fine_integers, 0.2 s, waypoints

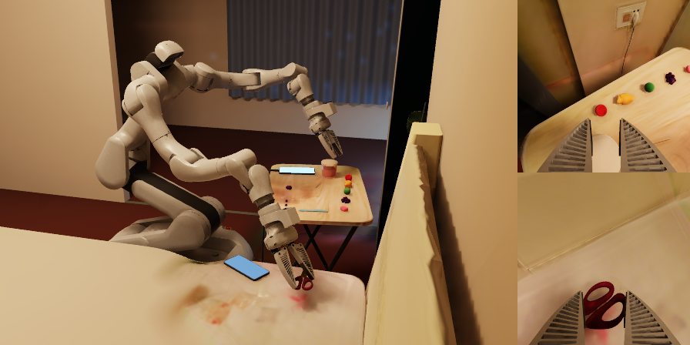R 708 -497 84, 57 -35 -75, -51 -86 1, 62. L 642 269 234, 56 -19 -81, -31 -95 0, 42. Camera 1023 -1728 880, -32 88 -34, 94 34 0
70799,-49726,8438,26660,-7264,10128,6199,64182,26918,23442,28573,-4599,9344,4197

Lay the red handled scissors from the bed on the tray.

70928,-47873,10862,26784,-7082,10290,4158,64175,26899,23439,28569,-4599,9340,4396
